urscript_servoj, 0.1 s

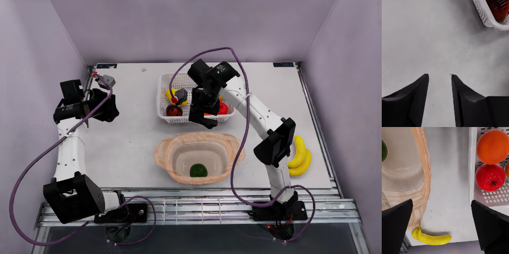R joints 40 120 131 -89 -8 -43, 309 -39 206, 7 24 -97, 99 -10 5, 83. L joints 15 75 70 -43 29 28, 339 327 215, 69 -32 -65, -42 -91 1, 35. Camera -172 19 959, 50 1 -86, -1 -100 -2
servoj([0.7039, 2.0883, 2.2858, -1.5534, -0.1466, -0.7445]) # right
rq_move(2) # right
servoj([0.2667, 1.3163, 1.2250, -0.7533, 0.5093, 0.4886]) # left
rq_move(149) # left

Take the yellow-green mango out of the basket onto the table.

servoj([0.6755, 2.1890, 2.3659, -1.4684, -0.0005, -0.5311]) # right
rq_move(0) # right
rq_move(150) # left
